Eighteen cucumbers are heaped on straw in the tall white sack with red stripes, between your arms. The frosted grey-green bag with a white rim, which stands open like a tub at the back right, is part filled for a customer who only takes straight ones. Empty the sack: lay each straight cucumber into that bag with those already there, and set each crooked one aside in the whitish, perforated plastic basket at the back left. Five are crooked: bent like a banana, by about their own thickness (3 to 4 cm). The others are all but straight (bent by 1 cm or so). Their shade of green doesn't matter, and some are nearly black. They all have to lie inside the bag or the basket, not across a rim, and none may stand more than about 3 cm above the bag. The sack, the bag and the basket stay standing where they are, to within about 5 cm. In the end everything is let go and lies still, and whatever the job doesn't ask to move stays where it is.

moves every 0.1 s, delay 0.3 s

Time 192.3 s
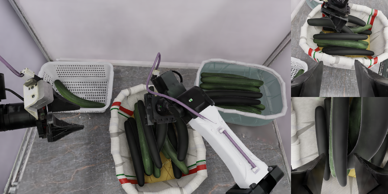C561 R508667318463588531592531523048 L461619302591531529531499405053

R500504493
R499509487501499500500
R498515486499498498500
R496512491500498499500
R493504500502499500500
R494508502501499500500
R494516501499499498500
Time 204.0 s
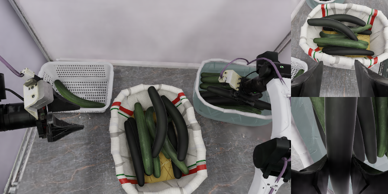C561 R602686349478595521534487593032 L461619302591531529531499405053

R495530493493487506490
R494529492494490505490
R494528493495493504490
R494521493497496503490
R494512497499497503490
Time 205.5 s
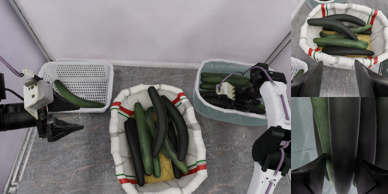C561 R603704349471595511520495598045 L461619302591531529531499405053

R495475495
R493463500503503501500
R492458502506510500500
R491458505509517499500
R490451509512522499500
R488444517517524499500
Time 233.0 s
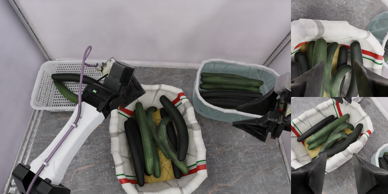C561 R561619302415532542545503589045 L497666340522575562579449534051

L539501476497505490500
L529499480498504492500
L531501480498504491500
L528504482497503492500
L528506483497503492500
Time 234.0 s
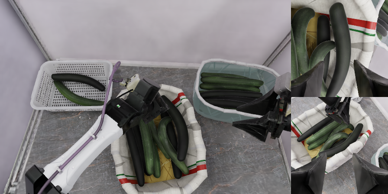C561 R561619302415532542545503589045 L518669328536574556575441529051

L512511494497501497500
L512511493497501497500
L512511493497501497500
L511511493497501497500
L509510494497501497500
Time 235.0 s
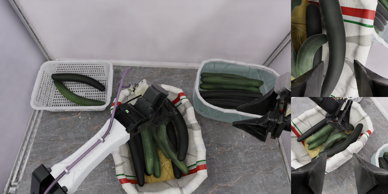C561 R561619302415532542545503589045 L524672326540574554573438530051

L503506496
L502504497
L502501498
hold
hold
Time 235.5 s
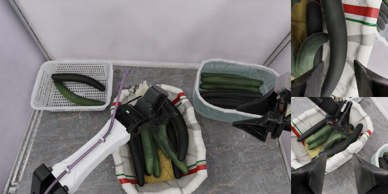C561 R561619302415532542545503589045 L524673325541574553572438531051

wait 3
L502503503498499500500
L505506506495498500500
L509511507495499501500
L511513507495500501500
L510513504496500502500
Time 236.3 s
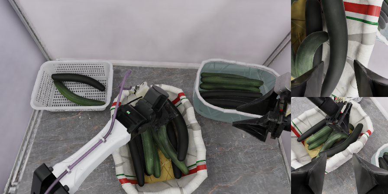C561 R561619302415532542545503589045 L526676325541576551572439532051

L510512502497501502500
L512511502
L511510502498501501500
L510508503499501501500
L508503505
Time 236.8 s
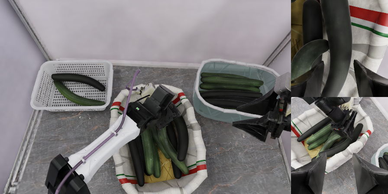C561 R561619302415532542545503589045 L530683327540579547574442535051

L506504504
L505504504499500501500
L505505504
L506507504
L503505503
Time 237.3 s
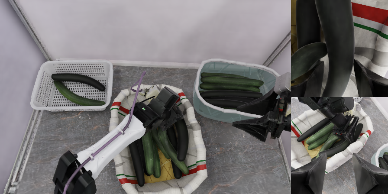C561 R561619302415532542545503589045 L533686327540580545574443535050

L502506503500500502500
L502507504
L502506504
L502507504500500502500
L502507504
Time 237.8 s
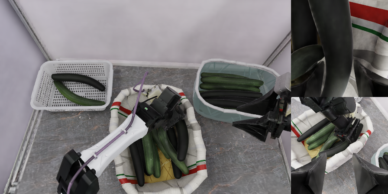C561 R561619302415532542545503589045 L535687327541580545574443535050

L502507504
L502506504
L502507504
L502507504
L502506504
L502507504
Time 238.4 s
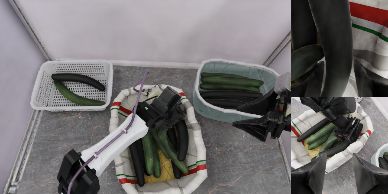C561 R561619302415532542545503589045 L535687327540580544574443535050

L502506504
L502507504
L502506504
L502506504
L502506504
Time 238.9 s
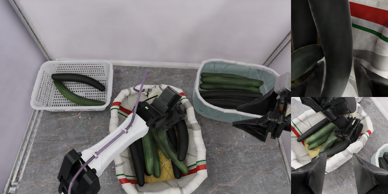C561 R561619302415532542545503589045 L535687327540580544574443535050

L502506504
L502507504501500501472
L502506504501500501472
L501506503500500502480
L502503504501500500486
L502503504501500500486
L503503503501500500486
L502500503
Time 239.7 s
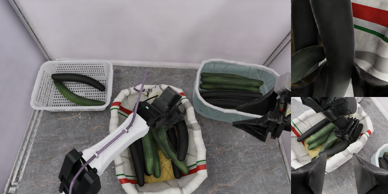C561 R561619302415532542545503589045 L535688327539581543576445535037

L501498503502499499490
L498490502503499498490
L495482501504499497490
L493471498504499497490
L490460496503499497490
L487449494503499498490
L485439491503499497490
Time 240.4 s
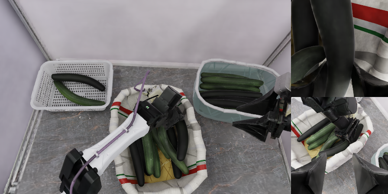C561 R561619302415532542545503589045 L535688328539581543576445535037

L485433489504499497490
L486432489504499496490
L488439491505499496490
L489444493505499495490
L490451494506499495490
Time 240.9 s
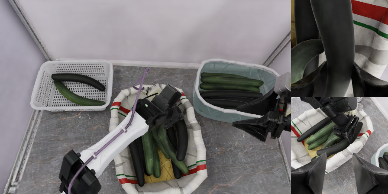C561 R561619302415532542545503589045 L533683326537583542577447536037

L490454495505499495490
L491453496506499495490
L492453496506499494490
L494453496507500494490
L495456497507500494490
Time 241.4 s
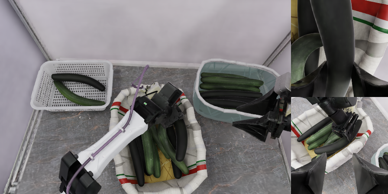C561 R561619302415532542545503589045 L532681325536584541577449537037

L497464499506500495490
L499478500504500496490
L500494501
L501508501
L501513501
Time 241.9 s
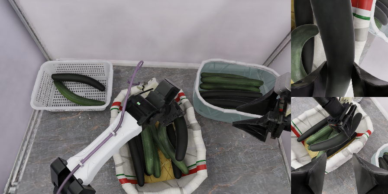C561 R561619302415532542545503589045 L530667324541578547574441533037

L501513501
L501512501
L501512501
L502510502
L502508502
L502506502
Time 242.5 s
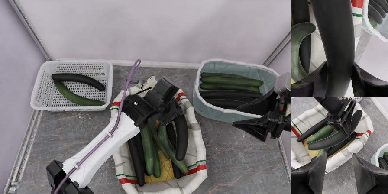C561 R561619302415532542545503589045 L530667324541578547574441533037

L502506502
L501506502
L501505501
L501503501
hold
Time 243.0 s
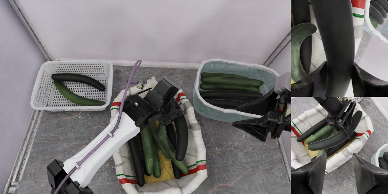C561 R561619302415532542545503589045 L530668324541578546574441533037

hold
L499498500
L499498500
L490495504500499500490
L480492508
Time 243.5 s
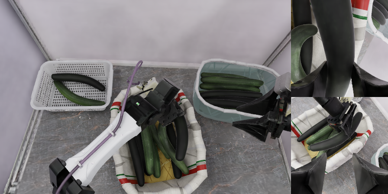C561 R561619302415532542545503589045 L531670324541579546574442534037

L467488514499497501490
L456485517499497501490
L460484512499498501490
L461480508499498501490
L462475504500499500490
L461471502500499499490
L456467505501498498490
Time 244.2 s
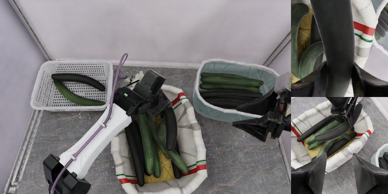C561 R561619302415532542545503589045 L517671334534581548573445541037

L446467511502494500490
L438468515503491501490
L451469510503493501490
L460468504504495500490
L465466500504497500490
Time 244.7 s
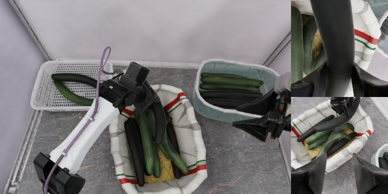C561 R561619302415532542545503589045 L504669340533582546570446546037

L461466501504496499490
L466467500504497499490
L460468503504495498490
L460468502504495498490
L459469502504495498490
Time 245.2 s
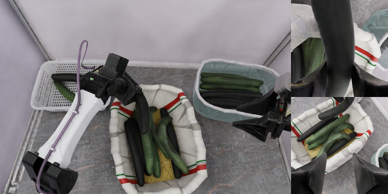C561 R561619302415532542545503589045 L488668347525583550566448553037

L468469499503496498490
L467470500504496498490
L467472501504495498490
L462477503503494498490
L468478501502495498490
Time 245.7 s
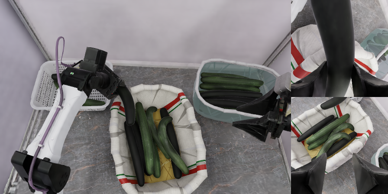C561 R561619302415532542545503589045 L475666352520583553561447559037

L467481503502494498490
L468485504502494499490
L465492507501493499490
L471493505501495499490
L469498509500493499490
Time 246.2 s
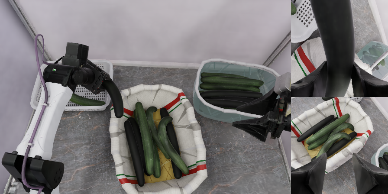C561 R561619302415532542545503589045 L462665357515582556554446564037

L470504512500492500490
L467509516500491500490
L472508513500492500490
L470510515500491500490
L469511518501489501490
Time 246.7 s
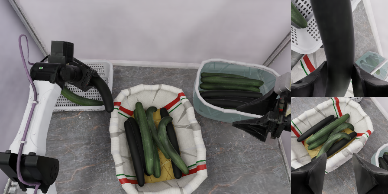C561 R561619302415532542545503589045 L448668361509583556547447571037

L467514521501487501490
L473509518501489501490
L472511519502488502490
L472512519502488503490
L469515522503487503490
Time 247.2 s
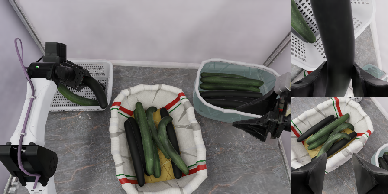C561 R561619302415532542545503589045 L439676366502584554540450577037

L474513518502489503490
L473517518502488503490
L473518519502487504490
L472519522503486505490
L477515518503488504490
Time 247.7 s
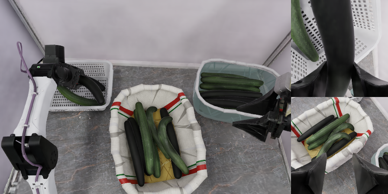C561 R561619302415532542545503589045 L430685372493585552533453582037

L476518517503487505490
L475518518503487506490
L474520519504486506490
L474531519503485507490
L474535518502484508490
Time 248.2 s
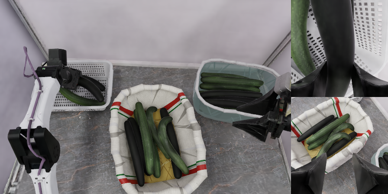C561 R561619302415532542545503589045 L424695378483584552525453585037

L476526516503486508490
L479527515503487508490
L481526515504487509490
L485520512504489508490
L490518508504492506490
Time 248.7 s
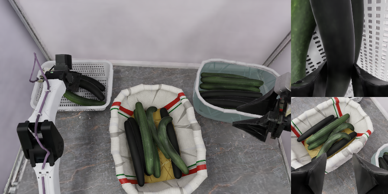C561 R561619302415532542545503589045 L418710383471583548517455588037

L492515503502494504490
L493517500500495503490
L496517496498496502514
L496517494497497502514
L496517494496497502512
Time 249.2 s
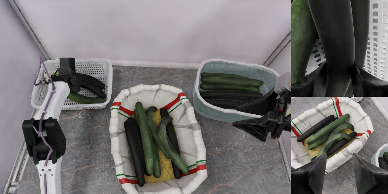C561 R561619302415532542545503589045 L416714388464578552514449585037

L497516492495497502500
L497517491495497502500
L497517490494497502500
L497516491494498502500
L497514490494498502500
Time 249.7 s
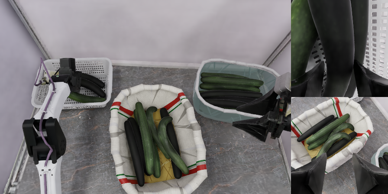C561 R561619302415532542545503589045 L415714389463576553513448584049

L498511489494499501500
L498502485495499501500
L498494481494499500500
L501478479494505504500
L504461477493511507500
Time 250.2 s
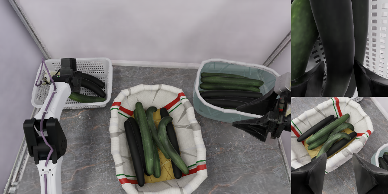C561 R561619302415532542545503589045 L415714389462576553512448584049

L508439477494518511500
L513420480496523514500
L511426485498520512500
L514420487501521513500
L518421488501523514500
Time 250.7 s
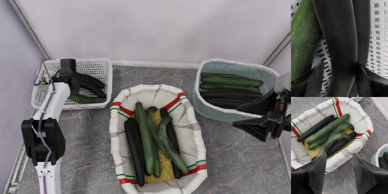C561 R561619302415532542545503589045 L415710384461577551522454586050

L521417487502526515500
L517426490503521512500
L517418492505522512500
L517417492506523513500
L515431492505520510500
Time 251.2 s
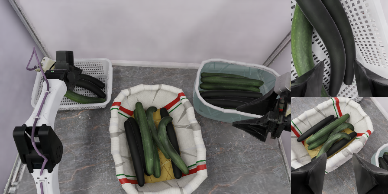C561 R561619302415532542545503589045 L419692381463572558547460579050

L518428490506522511500
L519429491506523511500
L519428491506525512500
L517436493506520509500
L514446493506515506500
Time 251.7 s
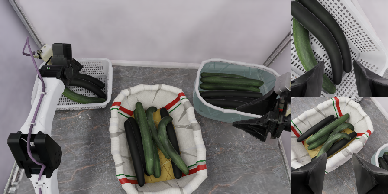C561 R561619302415532542545503589045 L422679380465567566565467568050

L512456493506511503500
L510463493505509501500
L510463493505508500500
L510463494506507499500
L509465494506506499500
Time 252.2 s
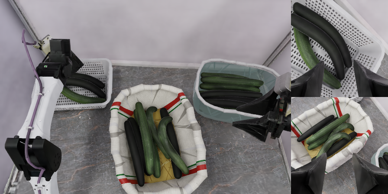C561 R561619302415532542545503589045 L423672380468564570575472560050

L506470497506504499500
L504482499504502499500
L502496501
L500509502
L500512502
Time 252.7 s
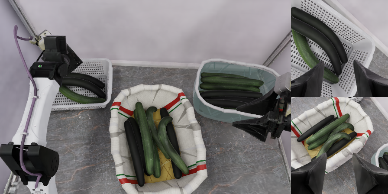C561 R561619302415532542545503589045 L426660378473559576579468553050

L499512502
L499511502
L499511502
L499511502
L500511502
L500510502
L500508501
L500505501
hold
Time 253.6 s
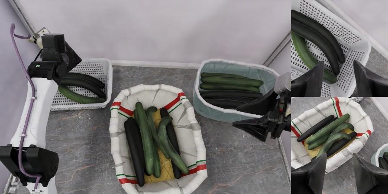C561 R561619302415532542545503589045 L426661378473559576579468553050

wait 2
L509499493498500499500
L519497486497500498500
L531496479496501497500
L538493473495502497500
L531488472496501498500
